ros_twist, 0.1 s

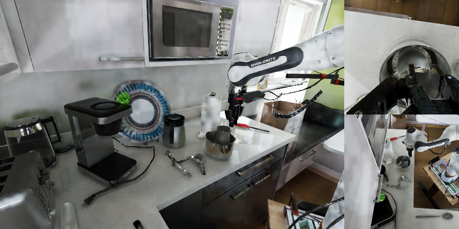R 380 -323 209, -4 0 -100, 44 90 -1, 30. Camera 324 530 562, 40 -84 -36, -90 -43 1

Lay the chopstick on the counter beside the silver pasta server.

twist: {linear: {x: -0.001, y: 0.000, z: -0.030}, angular: {x: -0.01, y: -0.03, z: 0.00}}
gripper: {position: 0.030}
